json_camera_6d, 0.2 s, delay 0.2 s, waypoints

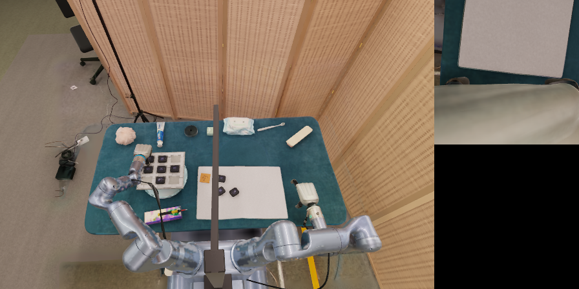R 383 245 1194, -38 29 88, -13 -96 26, 103, tips -24 69 138, -34 157 144, -32 80 87, -47 77 77, -62 78 66. L -376 79 1351, 13 51 85, 1 -86 52, 40, tips 0 89 122, 17 126 143, 24 77 98, 36 78 78, 52 78 69. Camera 1287, -1 -53 -85
{"right": {"position": [0.383, 0.245, 1.194], "rotation": [-0.918, 0.014, -0.397, -0.127, -0.957, 0.262], "gripper": 0.103, "thumb": [-0.024, 0.069, 0.138], "index": [-0.034, 0.157, 0.144], "middle": [-0.032, 0.080, 0.087], "ring": [-0.047, 0.077, 0.077], "little": [-0.062, 0.078, 0.066]}, "left": {"position": [-0.376, 0.079, 1.351], "rotation": [-0.991, 0.058, 0.121, 0.013, -0.857, 0.516], "gripper": 0.040, "thumb": [0.000, 0.089, 0.122], "index": [0.017, 0.126, 0.143], "middle": [0.024, 0.077, 0.098], "ring": [0.036, 0.078, 0.078], "little": [0.052, 0.078, 0.069]}}

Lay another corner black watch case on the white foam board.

{"right": {"position": [0.383, 0.245, 1.194], "rotation": [-0.918, 0.014, -0.397, -0.127, -0.957, 0.262], "gripper": 0.103, "thumb": [-0.024, 0.069, 0.138], "index": [-0.034, 0.157, 0.144], "middle": [-0.032, 0.080, 0.087], "ring": [-0.047, 0.077, 0.077], "little": [-0.062, 0.078, 0.066]}, "left": {"position": [-0.366, 0.069, 1.334], "rotation": [-0.991, 0.059, 0.121, 0.012, -0.856, 0.517], "gripper": 0.022, "thumb": [0.000, 0.089, 0.122], "index": [0.017, 0.126, 0.143], "middle": [0.024, 0.077, 0.098], "ring": [0.036, 0.078, 0.078], "little": [0.052, 0.078, 0.069]}}
